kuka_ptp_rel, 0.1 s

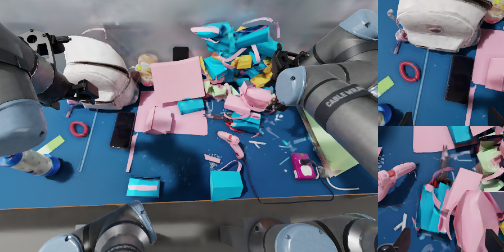R joints -84 -84 -120 -59 106 -76, 447 -293 184, 9 28 -95, 99 -13 6, 87. L joints -65 -59 -123 -74 86 15, 370 285 283, 26 4 -97, 15 -99 0, 88. Camera 69 5 743, 44 -4 -90, -4 -100 3

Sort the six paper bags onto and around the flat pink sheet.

R: PTP_REL {A1 -1.15, A2 -1.41, A3 0.39, A4 1.07, A5 0.48, A6 -0.98}
R: GRIP(87.5)
